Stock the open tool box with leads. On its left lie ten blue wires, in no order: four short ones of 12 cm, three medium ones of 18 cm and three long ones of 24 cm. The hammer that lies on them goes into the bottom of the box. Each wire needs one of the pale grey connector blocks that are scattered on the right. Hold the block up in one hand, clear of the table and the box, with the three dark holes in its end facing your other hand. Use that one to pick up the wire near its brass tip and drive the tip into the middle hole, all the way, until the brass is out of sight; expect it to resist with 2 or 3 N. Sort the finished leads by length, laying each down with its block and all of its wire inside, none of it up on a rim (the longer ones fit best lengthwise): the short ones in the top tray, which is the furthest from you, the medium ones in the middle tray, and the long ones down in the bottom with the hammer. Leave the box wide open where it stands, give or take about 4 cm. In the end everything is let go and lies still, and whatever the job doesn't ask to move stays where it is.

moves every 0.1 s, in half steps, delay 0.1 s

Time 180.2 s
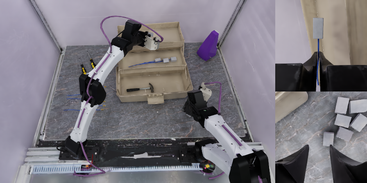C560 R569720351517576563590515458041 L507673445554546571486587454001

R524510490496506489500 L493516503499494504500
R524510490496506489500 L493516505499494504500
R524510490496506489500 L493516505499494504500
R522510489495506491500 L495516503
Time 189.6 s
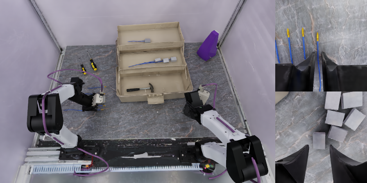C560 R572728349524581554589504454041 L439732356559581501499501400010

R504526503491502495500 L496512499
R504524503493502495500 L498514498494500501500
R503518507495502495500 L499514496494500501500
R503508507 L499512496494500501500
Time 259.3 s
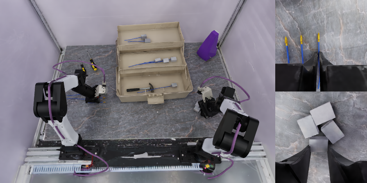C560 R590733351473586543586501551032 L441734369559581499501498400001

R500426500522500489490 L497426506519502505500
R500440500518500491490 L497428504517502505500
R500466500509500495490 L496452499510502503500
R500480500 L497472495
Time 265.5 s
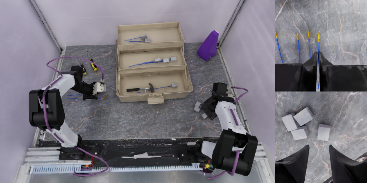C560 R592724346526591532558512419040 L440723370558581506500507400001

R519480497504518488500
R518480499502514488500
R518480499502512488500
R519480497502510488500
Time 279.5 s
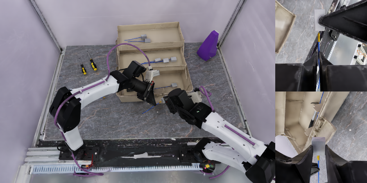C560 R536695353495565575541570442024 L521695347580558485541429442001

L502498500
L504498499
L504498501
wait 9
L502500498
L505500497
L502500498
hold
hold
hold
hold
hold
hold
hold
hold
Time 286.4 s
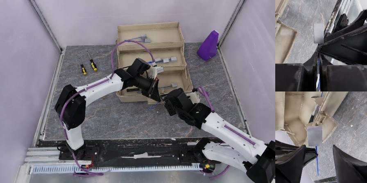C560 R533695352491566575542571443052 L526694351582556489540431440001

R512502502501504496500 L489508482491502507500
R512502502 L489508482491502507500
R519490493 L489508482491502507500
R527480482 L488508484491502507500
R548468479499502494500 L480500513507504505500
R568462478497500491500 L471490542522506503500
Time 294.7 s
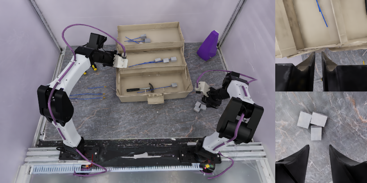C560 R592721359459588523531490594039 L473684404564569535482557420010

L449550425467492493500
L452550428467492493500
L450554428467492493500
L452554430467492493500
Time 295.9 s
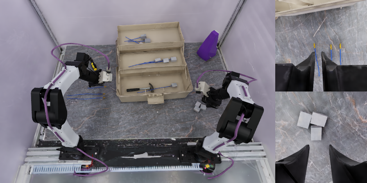C560 R592721359459588523531490594039 L449711385558579517495524403010

L479544452475496494500
L483538455477496494500
L479540454476496496500
L481540455476496496500
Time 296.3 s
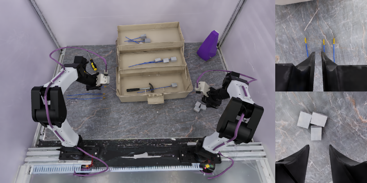C560 R592721359459588523531490594039 L445716383557581514498519402010

L484534457478496497500
L488530460478496497500
L488526462480496497500
L485526463480496497500
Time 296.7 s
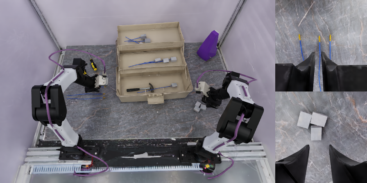C560 R592721359459588523531490594039 L442720381557581512500515401010

L486528461480496497500
L486526461480496497500
L490524462482498497500
L494518463484498498500
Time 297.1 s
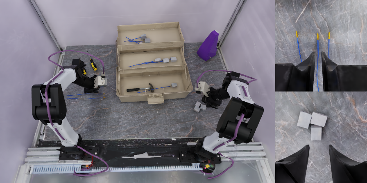C560 R592721359459588523531490594039 L440722381557582511501513401010

L497514465484498498500
L497514465484498498500
L497512467486498498500
L497512467486498498500
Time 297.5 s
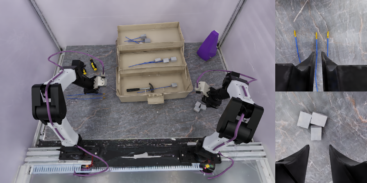C560 R592721359459588523531490594039 L440723380557582511501512401010

L498510471488500496500
L499504480490500497500
L502500488494500497500
L505500493
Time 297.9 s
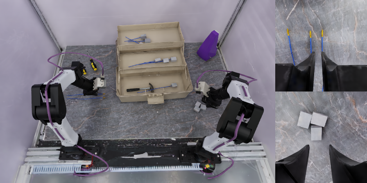C560 R592721359459588523531490594039 L439724377557582507502508400010

L504500499
L504500501
L506500501
L504500501
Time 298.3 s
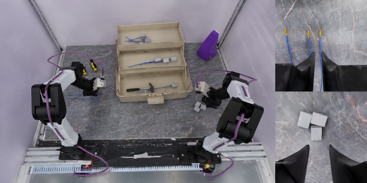C560 R592721359459588523531490594039 L439724377557582507502506400010

hold
hold
hold
hold
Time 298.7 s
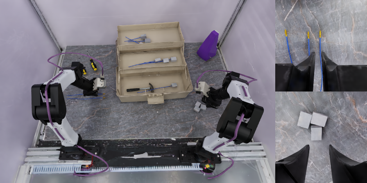C560 R592721359459588523531490594039 L439724377558581506502506400010

R498508500497500504500 L500508502498500500500
R498516500497500508500 L500516502
R494530499496500516500 L502532502494500501500
R492544501495502521500 L501542504494500501500
R490550500494500523500 L501540506496500501500
R490546502497498520500 L499534508498500500500
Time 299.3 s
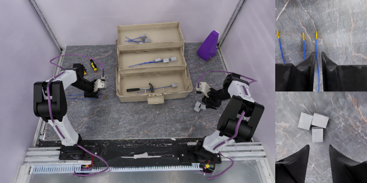C560 R592723359455587522533494594039 L440729375558581502502501400010

R491528507500498514500 L498516512
R493516507501496508500 L498506514
R495512505501498506500 L500500512
R497512504 L500498512
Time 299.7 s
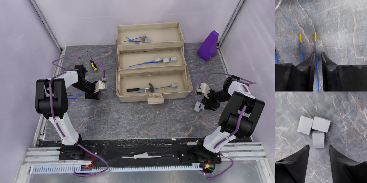C560 R591727359451584522534495594039 L440733375558581500502499400010

R497512504 L500498510
R498512502 L500498510
R498516502497498504500 L501500508
R498516502 L501504506500500500500
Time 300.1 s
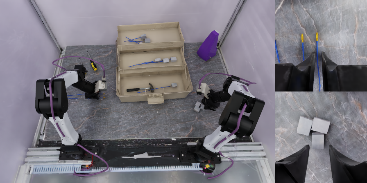C560 R591728359449583522533496594039 L440733376558581501502500400010

R500520502495498503500 L499508504
R500526500495498503500 L500510502
R500528500493500503500 L499510504
R502524502495500503500 L499508504500500502500
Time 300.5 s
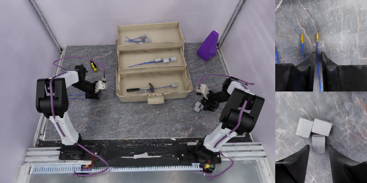C560 R591731359448583519533499594039 L440734376558581501502499400010

R502514502 L499510504
R502508502 L500514502498500502500
R502504502500500500462 L498512502498500502490
R500502502500500500462 L498512502498500502490
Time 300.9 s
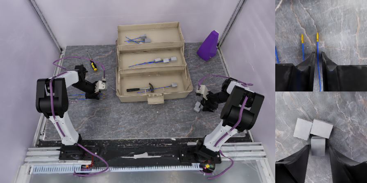C560 R591734359447583518533501594032 L440734376558581500502499400008

R500500500500500500475 L497512504498500502495
R500500500498500500478 L497512506
R500500500498500500478 L497512506
R500500500498500500478 L497512506
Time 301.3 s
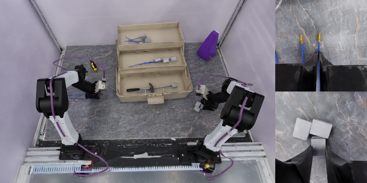C560 R591734360447583518533500594024 L440734376559581500502498400001

L495512505
L495512505
R500490500500500498490 L495500505501500504500
R500478500504500499490 L495488505503500505500
R500452498509500495490 L495460505509500505500
R500428498513500492490 L495434503516500504500
R500422500516500490490 L495426505517500505500
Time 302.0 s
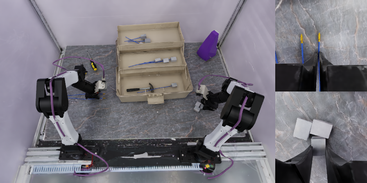C560 R591732359447583519533499594024 L440733376559580501503499400001

R500430500515500492490 L495424505517500505500
R500454498509500495490 L494448499509500505500
R500474498 L495470495
R500480500 L495476495
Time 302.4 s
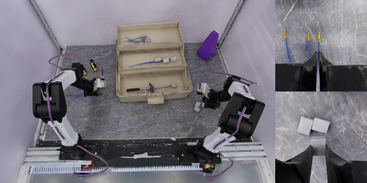C560 R591725359450583523533494594024 L440726377559580506503506400001

R501480504 L494476499
R501480504 L494476499
R501480504 L496476501
R503480505 L496478501
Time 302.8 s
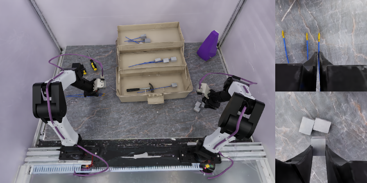C560 R590725359449583522533494594024 L440726376559580505503505400001

R503482507 L495480505
R503486507 L497486506
R503494505 L499496504
hold
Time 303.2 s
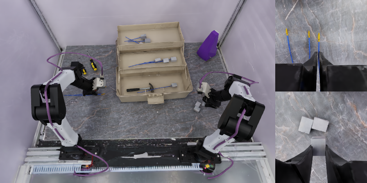C560 R591723359450583524532492594024 L439723377558581507502507400001

hold
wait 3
R483502495494516499490 L516502478492500497500
R467502489490532498490 L529502458484498496500
R455496489488546500490 L541494442481496495500
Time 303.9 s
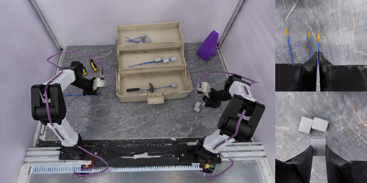C560 R590722359451583525534492594024 L440723377557582507502507400001

R452496484486554500490 L549486429475492494500
R459496488484562502490 L551480421473490494500
R465500489484566502490 L551478419471488493500
R465502491485568504490 L552480415467486493500
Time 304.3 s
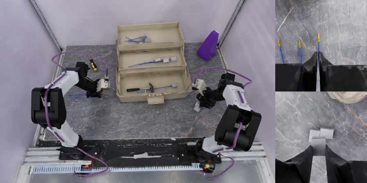C560 R582718358455583531552496585024 L447720370558582502501501400001

R467502491487570504490 L552480415465484493500
R466500495489570506490 L553480417465482493500
R468500497491570507490 L555480417465482491500
R468500499493570509490 L561480422465480491500
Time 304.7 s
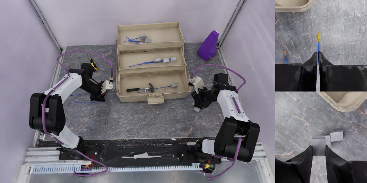C560 R575716357461584538572502569024 L454715361558581496505491400001

R470500499495570509490 L564480429465478489500
R469498501497572510490 L566480437467476489500
R471496504498572510490 L568480442468474487500
R471496506500572512490 L571480446466472487500
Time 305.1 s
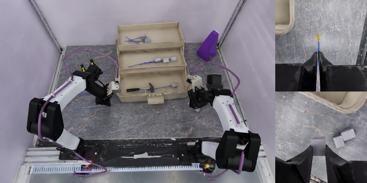C560 R567712355468583546589509545024 L464711352561579490512479403001

R471496508502572512490 L574478451466472487500
R472496510504572515490 L577478457466470487500
R472494512506572515490 L579478462468468487500
R474494514507572517490 L580474468468468485500
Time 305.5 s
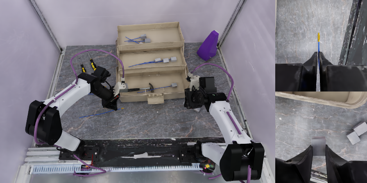C560 R562710354474581552596516524024 L473708345564576487520467408001

R474492514509572518490 L581472472468466483500
R471492516511570520490 L583472476468466483500
R473492518513572520490 L584470479468466483500
R473490520515572521490 L588470481468466483500
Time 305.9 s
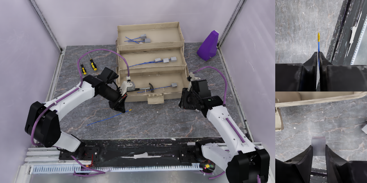C560 R555707352480579558597524500024 L484704341568572486530455416001

R475490520515572523490 L587470485468466483500
R477488521517572523490 L592468492470466483500
R479486521518572525490 L595466500472468484500
R478482523520572525490 L598464507474470482500
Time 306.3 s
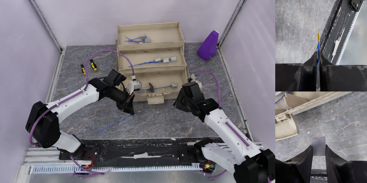C560 R548705351487576564591534478024 L495701337573567486539443427001

R478480523522570526490 L601464517476470482500
R476472527524570528490 L599468529482474483500
R477468529526568526490 L590474536486478486500
R487470532523558522490 L571482537492482489500
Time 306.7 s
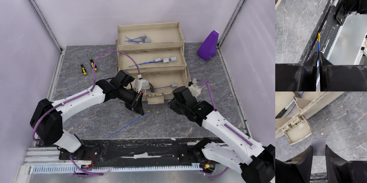C560 R541702350493572569579546460024 L507697335577562486543433439001

R493470533523554520490 L559488539497486491500
R495470532524548518490 L549492538501490492500
R494474527524544516490 L547492538503492492500
R494476525522538514490 L543496537503494492500
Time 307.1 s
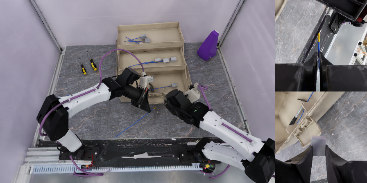C560 R537700351499568573566556450024 L514695338579560487544430444001

R502478527519534509490 L536498532503496494500
R502478525519532509490 L530498529505496495500
R498476524521532511490 L526498526505496495500
R497480522521530509490 L523500524505496495500
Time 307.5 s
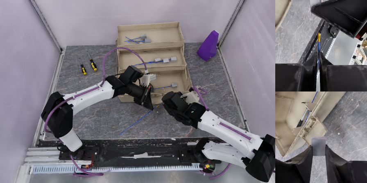C560 R535699351502566575558561446024 L517695341579560488545430445001

R499482520519530509490 L520502525505496497500
R503482523519530509490 L520502525
R507482521517526507490 L516502525
R509482522517524505490 L513502522
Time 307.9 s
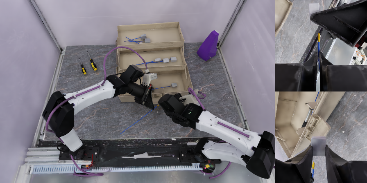C560 R533698350504564577550565443024 L518695342579560488545430445001

R509484522516520502490 L511504520
R509484522516516500490 L511504520
R509486520514514498490 L509504520
R509486520515512496490 L509504520
